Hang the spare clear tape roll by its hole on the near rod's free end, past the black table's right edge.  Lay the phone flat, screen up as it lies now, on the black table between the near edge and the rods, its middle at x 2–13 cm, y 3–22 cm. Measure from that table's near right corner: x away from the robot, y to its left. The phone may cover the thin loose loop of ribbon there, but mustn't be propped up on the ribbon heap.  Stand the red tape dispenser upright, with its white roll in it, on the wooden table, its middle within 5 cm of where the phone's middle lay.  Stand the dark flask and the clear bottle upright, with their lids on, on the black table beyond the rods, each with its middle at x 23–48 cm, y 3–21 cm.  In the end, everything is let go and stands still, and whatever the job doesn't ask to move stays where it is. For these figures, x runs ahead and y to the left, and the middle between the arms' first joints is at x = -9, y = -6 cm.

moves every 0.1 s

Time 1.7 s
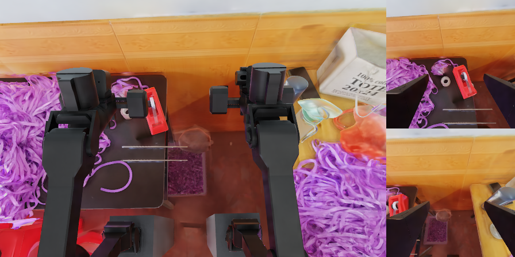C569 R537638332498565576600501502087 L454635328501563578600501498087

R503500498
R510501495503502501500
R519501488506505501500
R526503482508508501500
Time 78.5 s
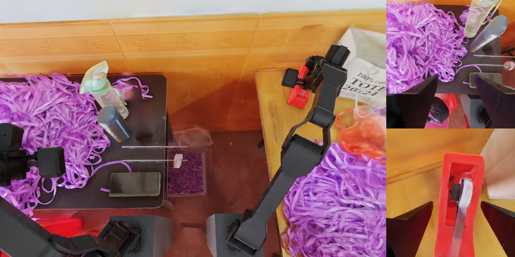C569 R608700370513588546596500473076 L412642289500589545600498504056

R499505498
R500503499
R500502499
R499490498
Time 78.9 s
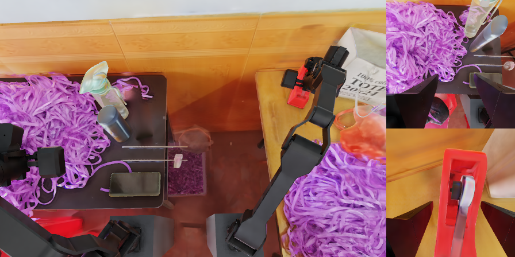C569 R607701369512588545596501473076 L412642289500589545600498504056

R499480496
R497470495
R497466494
R486468484
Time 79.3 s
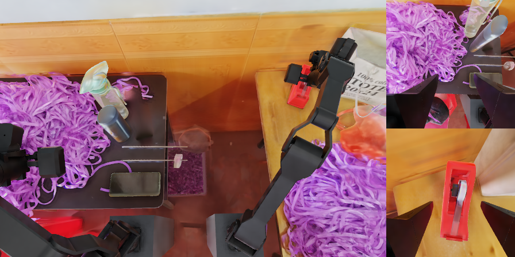C569 R606689367512588545596500473076 L412642289500589545600498504056

R478470475
R472472471
R472471470
R475474473
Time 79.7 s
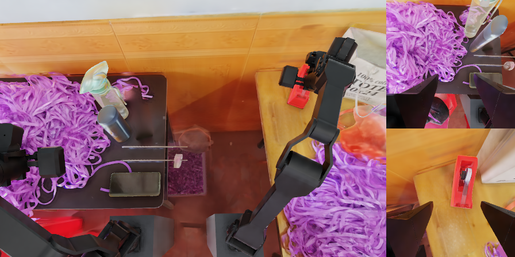C569 R595677356512588545596500473076 L412642289500589545600498504056

R478476476
R488487487
R497496495
hold
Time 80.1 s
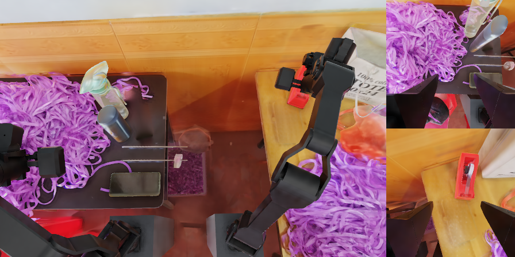C569 R591672351512588545596500473076 L412642289500589545600498504056

hold
hold
hold
hold
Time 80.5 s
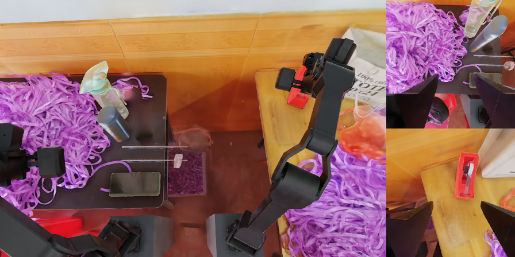C569 R591672351512588545596500473076 L412642289500589545600498504056

hold
hold
hold
hold
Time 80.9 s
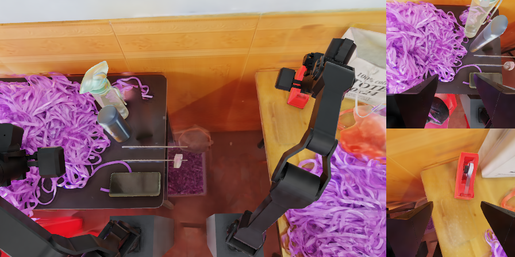C569 R591672351512588545596500473076 L412642289500589545600498504056

hold
hold
hold
hold
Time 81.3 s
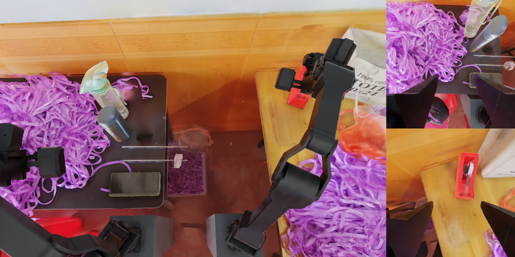C569 R591672351512588545596500473076 L412642289500589545600498504056

done
